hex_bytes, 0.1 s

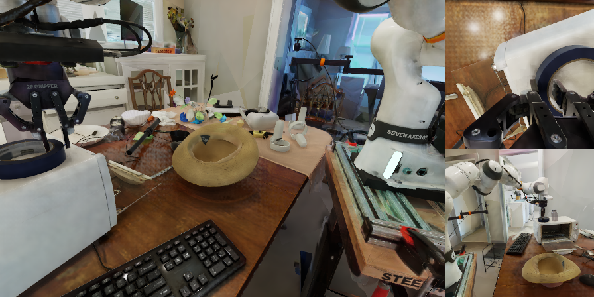R -293 180 375, 0 100 -1, -75 -1 -66, 26. Camera 414, 3 42 91, 100 -7 0

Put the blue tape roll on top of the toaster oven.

8008028058047F880E974
